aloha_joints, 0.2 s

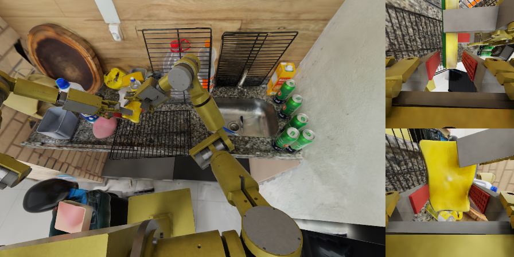R joints -44 95 -117 101 52 -98 69, 521 -64 371, 14 73 -67, 14 65 74, 65. L joints -147 -97 137 -92 -58 87 -65, 478 -42 388, 6 -69 -72, -16 -72 67, 42. Torso joints 219. Base. Camera 95 -280 916, 46 -4 -88, -14 -99 -2
[-2.558, -1.699, 2.385, -1.600, -1.005, 1.524, -1.136, 0.50, -0.772, 1.653, -2.041, 1.755, 0.907, -1.714, 1.210, 0.79, 0.219, 0.000, 0.000, 0.000]

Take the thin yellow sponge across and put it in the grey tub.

[-2.562, -1.690, 2.396, -1.604, -1.006, 1.517, -1.153, 0.44, -0.770, 1.646, -2.047, 1.755, 0.911, -1.709, 1.212, 0.74, 0.219, 0.000, 0.000, 0.000]
